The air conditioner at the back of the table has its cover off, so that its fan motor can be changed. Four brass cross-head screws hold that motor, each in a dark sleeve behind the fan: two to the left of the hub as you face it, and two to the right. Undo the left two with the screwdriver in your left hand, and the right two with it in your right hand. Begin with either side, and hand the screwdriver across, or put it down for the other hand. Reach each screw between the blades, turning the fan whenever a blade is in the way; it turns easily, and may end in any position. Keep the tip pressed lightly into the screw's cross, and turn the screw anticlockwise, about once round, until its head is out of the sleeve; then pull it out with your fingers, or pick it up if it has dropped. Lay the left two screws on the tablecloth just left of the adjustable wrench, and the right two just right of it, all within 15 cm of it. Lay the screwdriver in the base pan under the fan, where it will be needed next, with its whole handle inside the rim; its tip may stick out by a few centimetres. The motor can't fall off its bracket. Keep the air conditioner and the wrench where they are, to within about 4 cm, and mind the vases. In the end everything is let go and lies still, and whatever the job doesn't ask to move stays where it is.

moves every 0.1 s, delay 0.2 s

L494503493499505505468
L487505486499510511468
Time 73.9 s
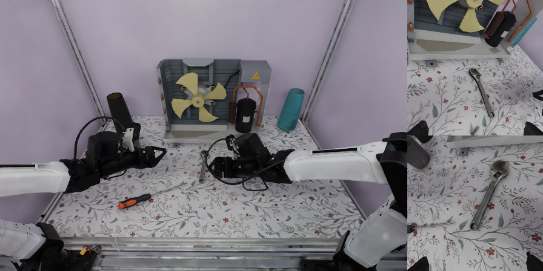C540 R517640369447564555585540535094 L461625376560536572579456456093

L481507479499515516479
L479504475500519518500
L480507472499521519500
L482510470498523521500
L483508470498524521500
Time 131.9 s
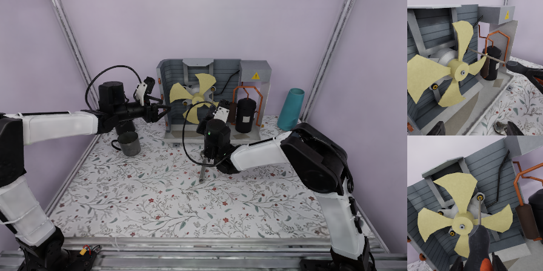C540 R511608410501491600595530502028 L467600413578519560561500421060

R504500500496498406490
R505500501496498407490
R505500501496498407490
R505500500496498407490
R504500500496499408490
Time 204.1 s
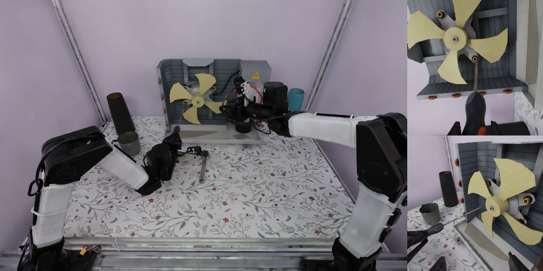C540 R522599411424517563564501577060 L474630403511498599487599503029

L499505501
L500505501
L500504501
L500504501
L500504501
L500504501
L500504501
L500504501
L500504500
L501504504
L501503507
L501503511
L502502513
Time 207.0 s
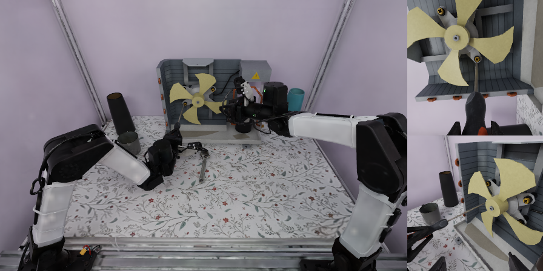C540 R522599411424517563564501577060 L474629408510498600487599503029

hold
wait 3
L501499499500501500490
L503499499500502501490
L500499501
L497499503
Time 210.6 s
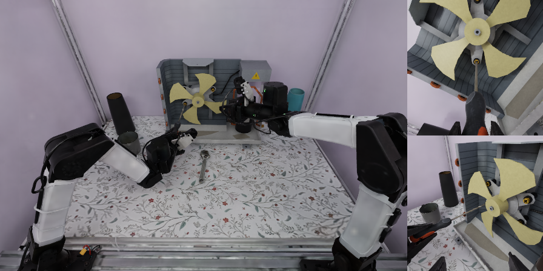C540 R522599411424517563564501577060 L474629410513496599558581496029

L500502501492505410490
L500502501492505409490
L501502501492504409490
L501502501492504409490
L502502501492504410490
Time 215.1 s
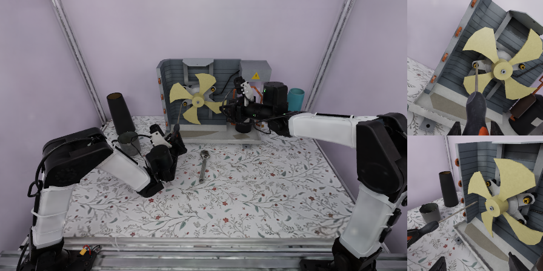C540 R522599411424517563564501576060 L473625401502491600590457494029

L504516503504497592490
L503515504504497592490
L503507511501497572490
L504498518498497553490
L503486521497497536490
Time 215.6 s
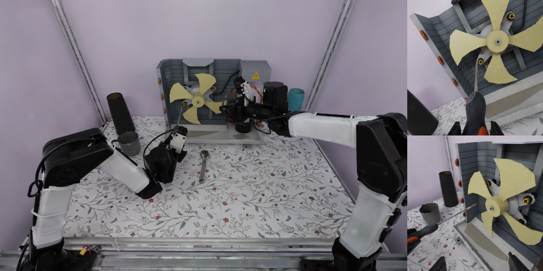C540 R522599411424517563564501576060 L474627400507492599583555498029

L503473521497498526490
L503465515499499522490
L501466510499500521490
L504470508499501521490
L506473507498501521490
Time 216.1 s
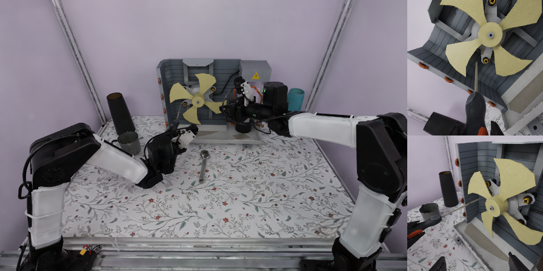C540 R522599411424517563564501576060 L474620404505497600553585500029

L510473507499501520490
L513469506500501519490
L516467505501501518490
L518467504501501517490
L519467503502501516490
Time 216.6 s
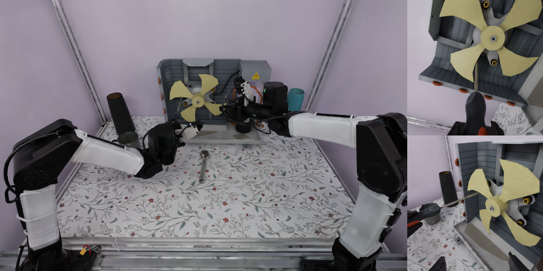C540 R522599411424517563564501576060 L476612405505501600529596497029

L521468500502501516490
L517474499502501511490
L513480499502502506490
L503492499502502505490
L496500500502501506490
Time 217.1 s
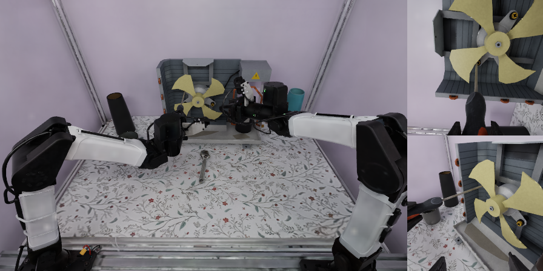C540 R522599411424517563564501576060 L480605406505502600508600497029

L496501500501501505490
L494504500501502505490
L493505501501502505490
L492505502502502504490
L494502502502501502490
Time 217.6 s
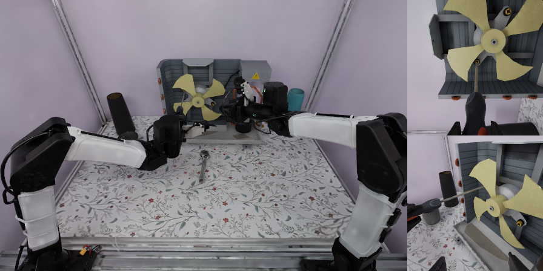C540 R522599411424517563564501576060 L480607405505503600498600497029

L495499501502501502490
L495497500502501502490
L494497497502501502490
L494497496502501503490
L496496495502501502490
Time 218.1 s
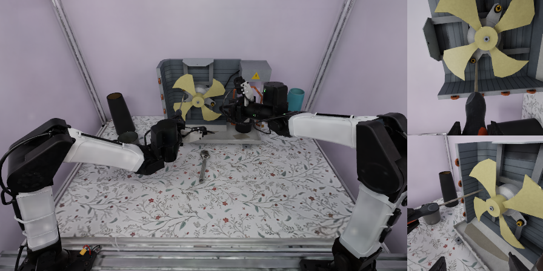C540 R522599411424517563564501576060 L478610404506503600490599497029

L498495497
L499495500
L499495501
L499496501
L499496501
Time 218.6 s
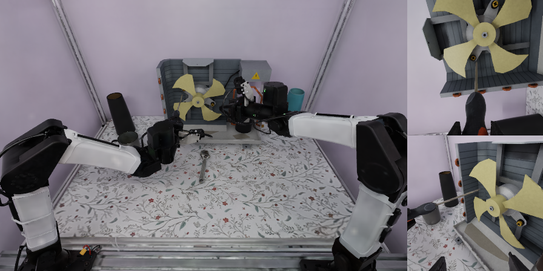C540 R522599411424517563564501576060 L476610402506503600485599498029

L499496502
L500497502
L500498501
L501499500
L502500500
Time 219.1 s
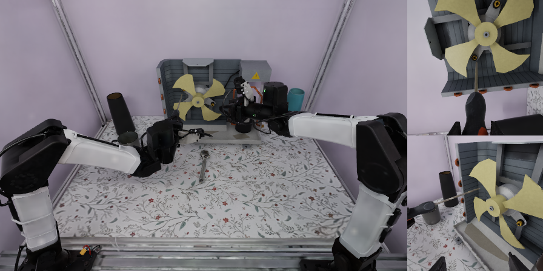C540 R522599411424517563564501576060 L476609402506502600485599499029

hold
hold
hold
hold
hold
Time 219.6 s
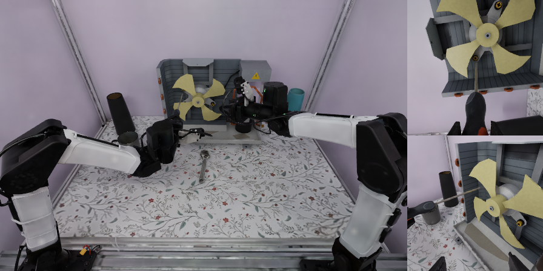C540 R522599411424517563564501576060 L476609402507502600487599499029

L500499505
L500498509
L500496512
L500495515
L500496515
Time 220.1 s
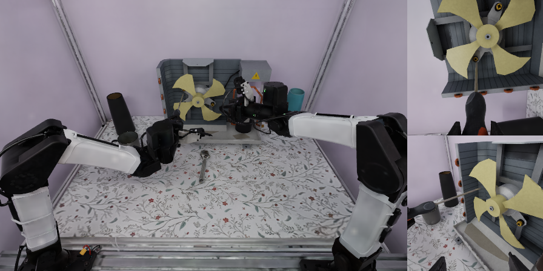C540 R522599411424517563564501576060 L477609403508502600487599499029

L502499514
L502504514498499502490
L503507512497499503490
L502509513497499503490
L503511513497499504490
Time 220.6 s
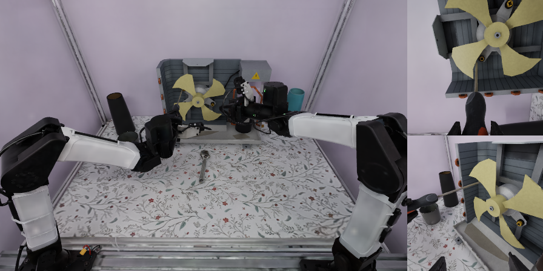C540 R522599411424517563564501576060 L476605406507499600490599501029

L503512512498500504490
L504513512498500503490
L504513510498500504490
L504512509498499503490
L503511508498499503490
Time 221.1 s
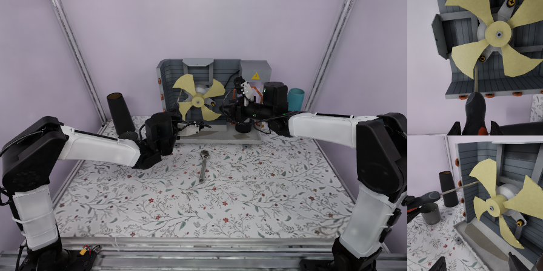C540 R522599411424517563564501576060 L476604407507500600490599501029

L503510508498499503490
L502511507498499503490
L500509505498499503490
L500505502
hold
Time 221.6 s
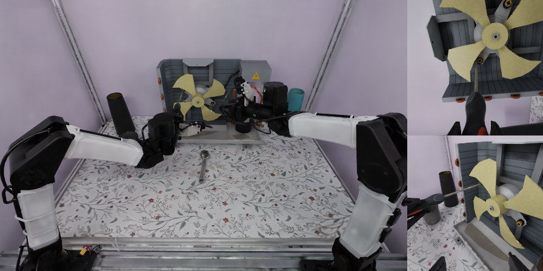C540 R522599411424517563564501576060 L477607409507501600489599500029

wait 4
L501499499500501500490
L502499499
L499499500
L497499502
L495499504
L495499504
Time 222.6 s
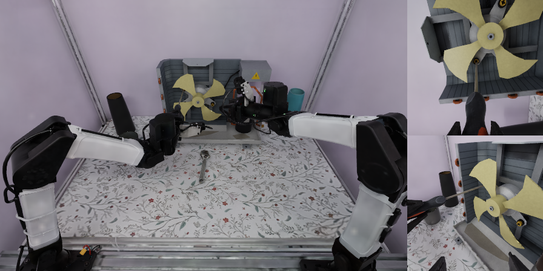C540 R522599411424517563564501576060 L477608410507502600487599498029

L497499504
L498499502
L497499502
L497499502
L498499501
L498499501
L498499501
L498499501
L498499501
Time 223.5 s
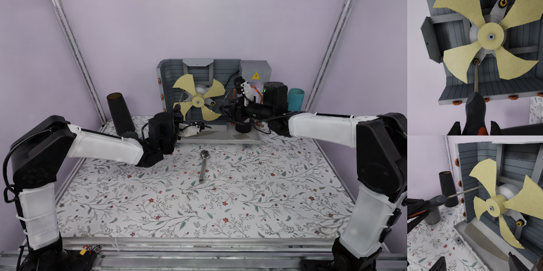C540 R522599411424517563564501576060 L477608411508502600487599499029

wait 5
L499500501500501500490
L499500503500502500490
L499500503499502477490
L499500502498502454490
L498500502496502433490
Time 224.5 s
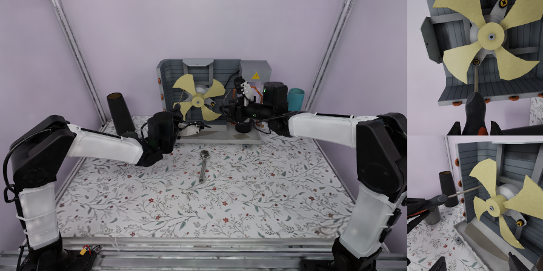C540 R522599411424517563564501576060 L476608411509502600488599499029

L498500501496502420490
L498501501496502413490
L498501501496502410490
L499502501496501408490
L499502501496501407490
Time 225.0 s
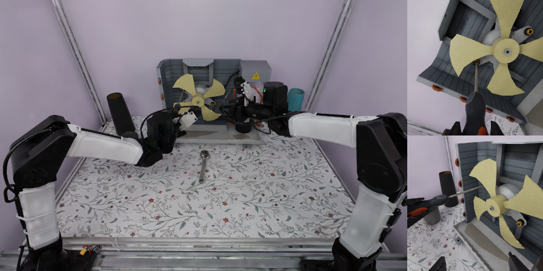C540 R522599411424517563564501576060 L476607411509501600556583495029

L500503501496501406490
L500503501496501406490
L500503501496500406490
L501502501496500406490
L502502501496500405490
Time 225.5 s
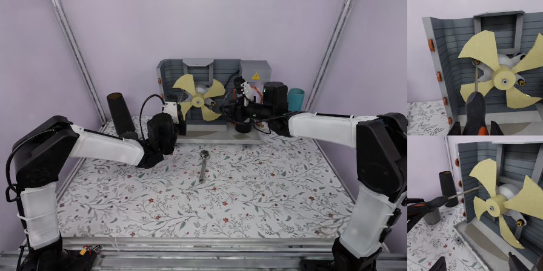C540 R522599411424517563564501576060 L476607411506498600600497494029

L502502501495500405490
L502501501495500405490
L503501501495500404490
L505501496497499427490
L507500490498497449490
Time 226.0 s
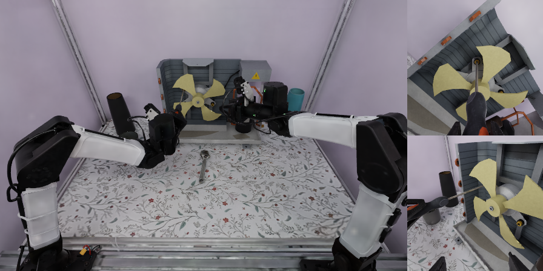C540 R522599411424517563564501576060 L475607411502499600552415498029

L506500487499497470490
L504499486500497483490
L502499485500498491490
L501499485500499495490
L501499484500500497490
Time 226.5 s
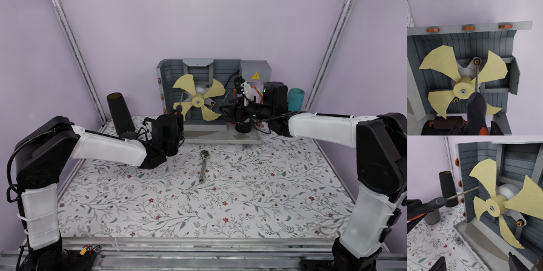C540 R522599411424517563564501576060 L476607409499501600504400501029

L501500485
L501498484
L501496484
L501496484
L501496486502501521490
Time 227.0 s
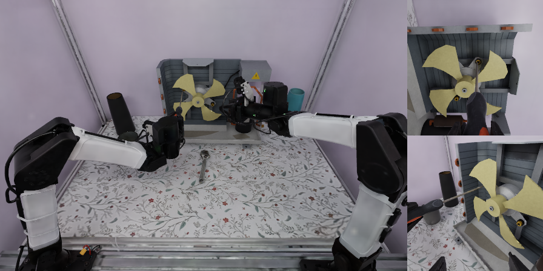C540 R522599411424517563564501576060 L476608407498501600503400501029

L501497489503501544490
L501497491503501565490
L501497491504501577490
L502497492504501583490
L503498492504501587490
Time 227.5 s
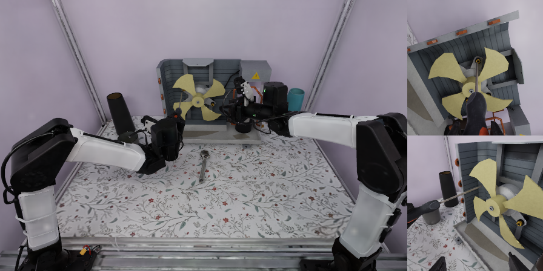C540 R522599411424517563564501576060 L476608405498500600537407501029

L503497493504501588490
L504498493504502589490
L504499494504502590490
L504498494504503591490
L505496494504503591490
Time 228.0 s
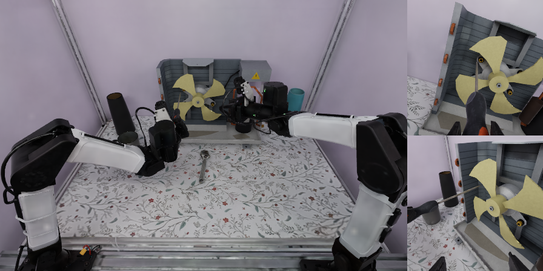C540 R522599411424517563564501576060 L475608404499498600598478501029

L504495494504504591490
L503494494504503590490
L502496494504503590490
L501499495503502590490
L501501496503502590490
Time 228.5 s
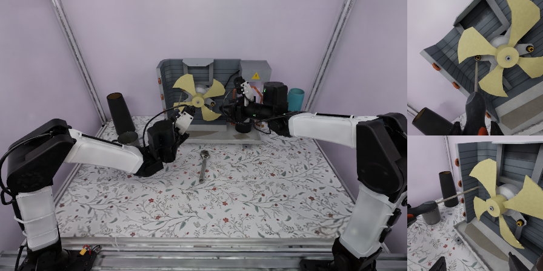C540 R522599411424517563564501576060 L476607403504498600569572499029

L501501496502502567490
L501499497501503543490
L500497497501503522490
L500495497501503510490
L500493497501502504490
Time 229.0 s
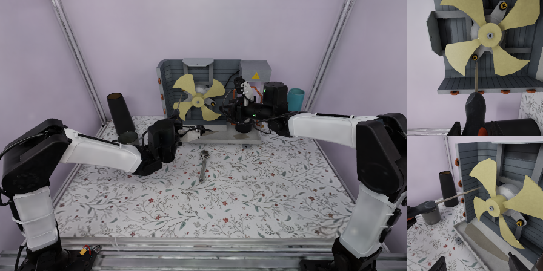C540 R522599411424517563564501576060 L476609403505502600494600498029

L500494497
L500495497
L500498497
L500502498
L501504499
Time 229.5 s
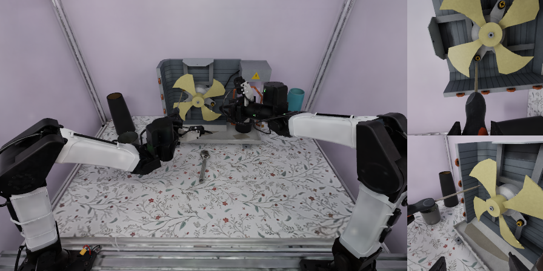C540 R522599411424517563564501576060 L476607403507502600487599499029

L501503500
L501502500
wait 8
L500501504
L500502508
L500501511
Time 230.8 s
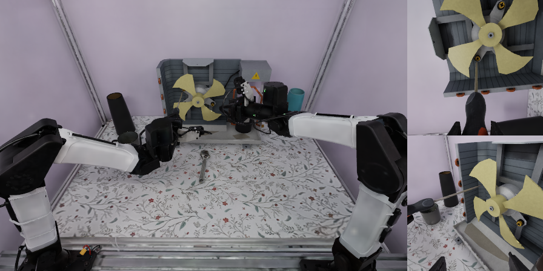C540 R522599411424517563564501576060 L476607402507502600487599499029

L500502514
L500502513
L502501513
L504499513
L504498513
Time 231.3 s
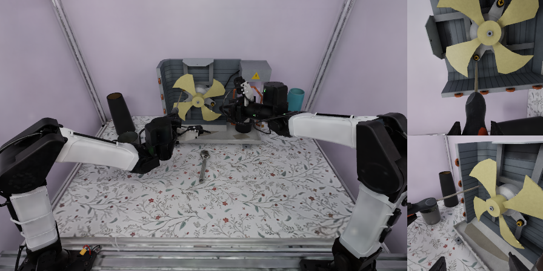C540 R522599411424517563564501576060 L475608404507502600487599499029

L504498514
L503500512
L503500510
L503500508
L502500507
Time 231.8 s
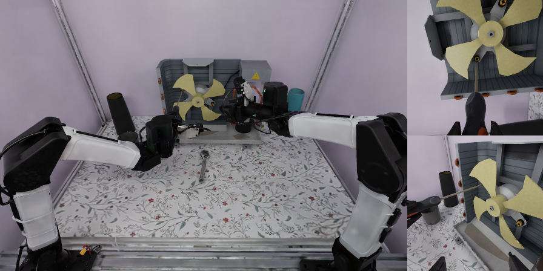C540 R522599411424517563564501576060 L476607407507502600488599499029

L502500507
L502501506
L501502504
L501502501
hold
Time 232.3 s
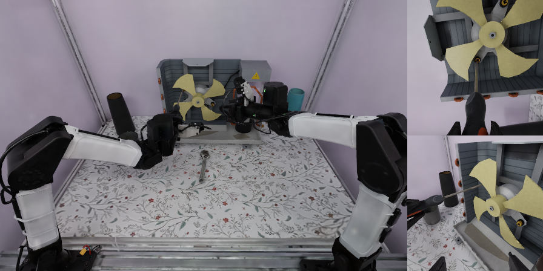C540 R522599411424517563564501576060 L476607409507502600488599499029

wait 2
L501499499500501500490
L502498499500502500490
L500499501
L496498503500500500490
L494498504
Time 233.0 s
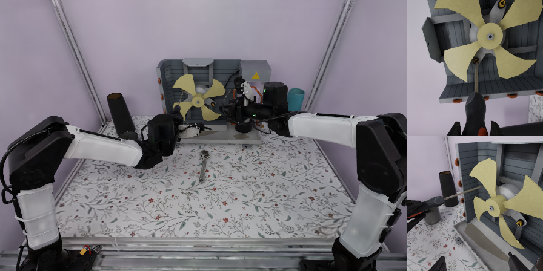C540 R522599411424517563564501576060 L477608409508502600487599499029

L495498504
L495498504501500500490
L496498504
L496498504
L495498504
L496498504
L496498504
L496498504
L496498503
L496498503
L496498503
L496498503
L496498503
L496498503
L496498503
L498498500
L499498497501499500490
L498498494
L498498491
L498498487
L497498485
L497498482
L498495483
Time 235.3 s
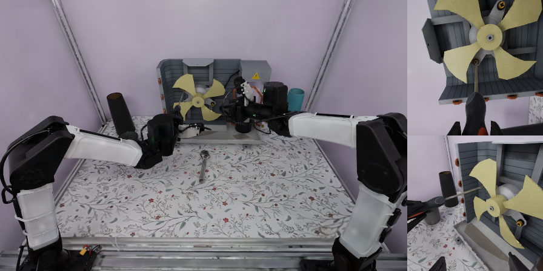C540 R522599411424517563564501576060 L476608409509503600487599498029

L498491482
L498488480
L498486479502498498490
L499486480502498498490
L500486483502499498490
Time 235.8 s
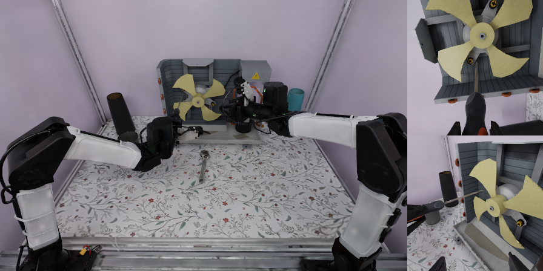C540 R522599411424517563564501576060 L475611408509504600485599497029

L499489485
L499490486
L499490486
L500491488
L500493492
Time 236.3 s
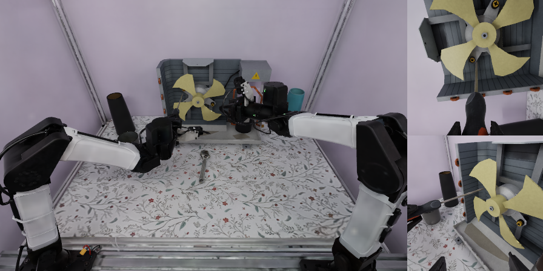C540 R522599411424517563564501576060 L475610406508504600486599498029

L499498497
L498503500
L499503501
L500502501
hold
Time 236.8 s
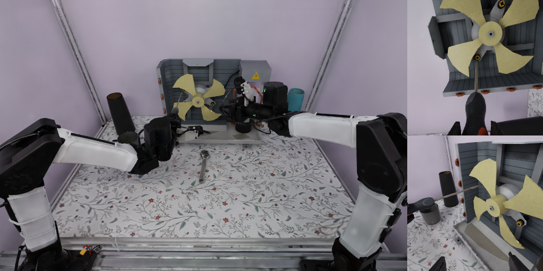C540 R522599411424517563564501576060 L475607403508502600487599499029

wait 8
L501501504
L502501507
L502501510
L503501512
L504501512
L504502513
L505503512
L505503512
L504502512
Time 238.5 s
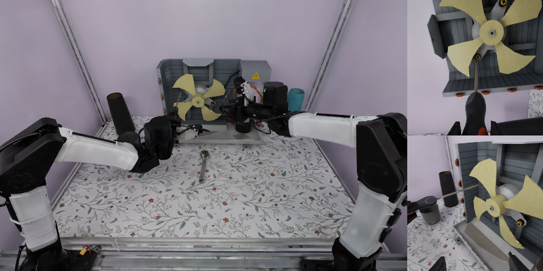C540 R522599411424517563564501576060 L475607405507502600488599499029

L504502511
L504502510
L504503509
L504504508
L504504507
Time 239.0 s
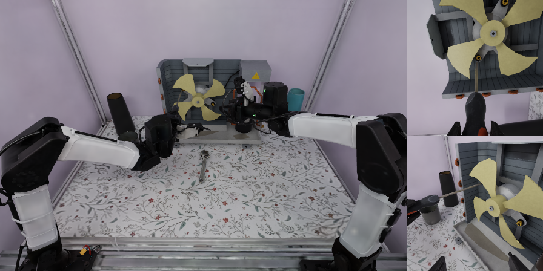C540 R522599411424517563564501576060 L475606406507501600488599500029

L504504507
L503503506
L501503503
L500502501
hold
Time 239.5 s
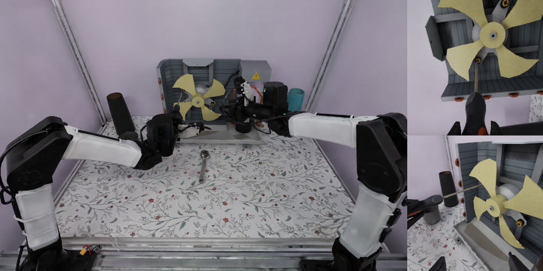C540 R522599411424517563564501576060 L476607408508501600488599500029

hold
hold
hold
hold
hold
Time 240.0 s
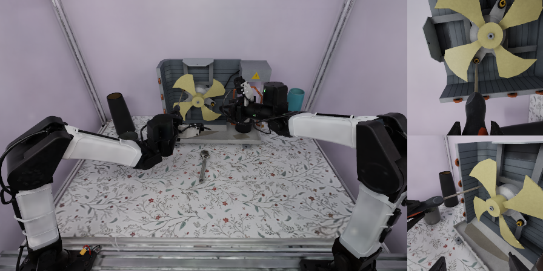C540 R522599411424517563564501576060 L476608408508502600487599499029

L502499499
L504499499500502500490
L501499501
L498500503500501500490
L495500504
L493500505500499500490
L495500504
L497500503500500500490
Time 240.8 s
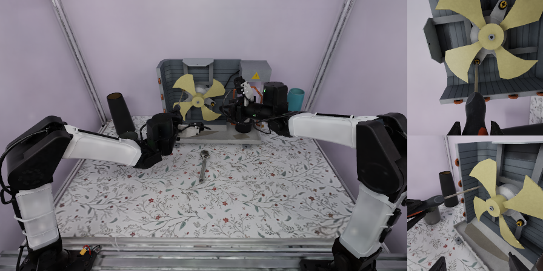C540 R522599411424517563564501576060 L476607409509502600487599499029

L497500502
L497500502
L498500501
L498500501
L498500501
